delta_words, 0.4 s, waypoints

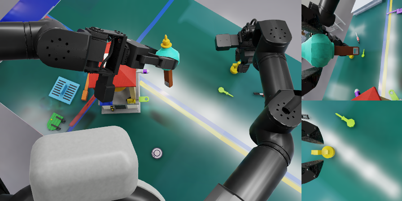R 341 1051 466, 1 100 1, -4 -1 100, 35. L 50 761 357, 71 67 22, -64 48 60, 69. Camera 1114, 0 96 29, 100 0 0

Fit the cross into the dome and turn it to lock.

R right 0 tipaway 0 close 35 L right 0 close 42
